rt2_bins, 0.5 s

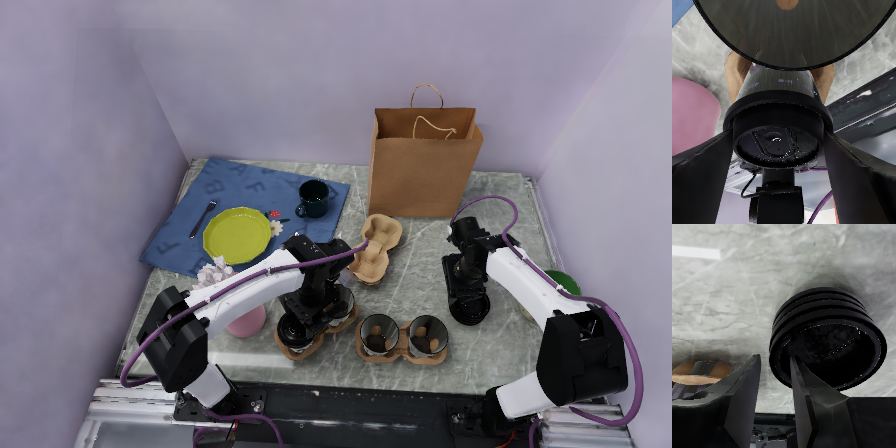R 261 -238 69, 18 2 -98, 9 -100 0, 26. L 166 131 116, -1 0 -100, -71 -71 0, 74. Camera -120 39 935, 56 3 -83, 5 -100 0

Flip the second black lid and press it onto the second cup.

0 127 127 127 128 128 128 176 128 128 128 128 128 128 49
